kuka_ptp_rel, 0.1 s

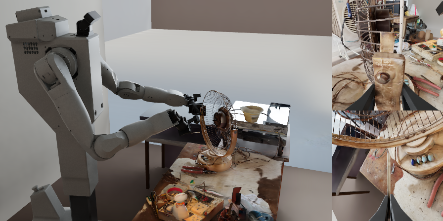R joints -30 -14 50 86 -86 -38 -33, 616 159 231, 42 61 -67, 30 -79 -54, 3. L joints 25 37 -10 -50 32 -12 76, 688 401 261, 47 -87 -12, -88 -48 0, 31. Torso joints -157. Base. Head 5 46. Camera 670 -1631 1019, -10 93 -34, 99 10 0

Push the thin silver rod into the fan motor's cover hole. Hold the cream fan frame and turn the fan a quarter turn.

R: PTP_REL {A1 -2.12, A2 -0.13, A3 1.83, A4 -0.84, A5 -2.11, A6 0.56, A7 0.83}
R: GRIP(0.0)
L: GRIP(0.0)
